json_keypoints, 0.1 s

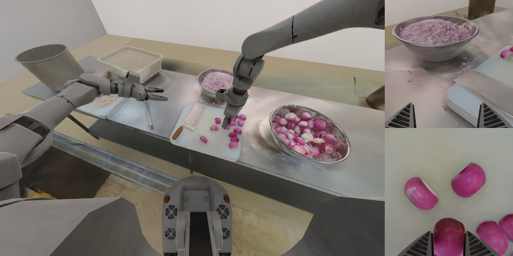R 464 -168 77, 1 -1 -100, 76 -65 1, 35. L 637 204 158, 38 -80 -47, -91 -42 0, 75. Base. Head 0 54. Camera 50 26 626, 58 0 -81, 0 -100 -1
{"right": {"points": [462.6, -166.1, 197.4, 442.8, -149.7, 77.0, 484.5, -185.4, 77.8]}, "left": {"points": [592.4, 299.5, 214.7, 594.6, 183.5, 158.2, 680.4, 223.7, 158.5]}, "base": [0.0, 0.0, 0.000], "head": [-0.001, 0.944]}

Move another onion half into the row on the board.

{"right": {"points": [463.8, -166.1, 202.4, 445.8, -151.3, 82.0, 483.8, -183.9, 82.7]}, "left": {"points": [592.5, 299.5, 214.7, 594.5, 183.5, 158.2, 680.4, 223.7, 158.3]}, "base": [-0.3, -0.1, -0.001], "head": [0.000, 0.943]}
